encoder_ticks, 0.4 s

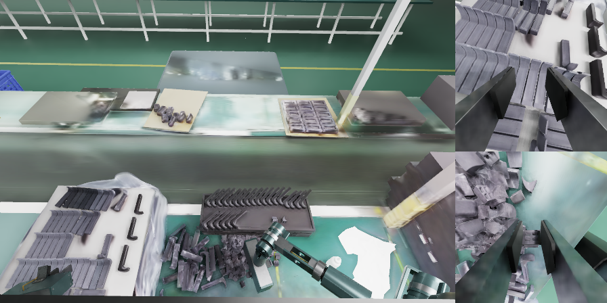R joints -80 87 38 -73 10 76 122, 308 -104 79, 0 1 -100, -96 -29 0, 19. L joints -40 -95 77 -119 -18 30 8, 283 554 179, 64 8 -76, 21 -97 7, 34. Torso joints 392. Base. Camera 109 2 1003, 66 0 -75, 1 -100 1
1132,3033,2481,1214,2161,2916,3437,19,1595,972,2919,694,1845,2385,2138,34,392,0,0,2048

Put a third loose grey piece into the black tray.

1132,3022,2478,1161,2169,2961,3446,15,1595,972,2919,694,1845,2385,2138,34,392,0,0,2048
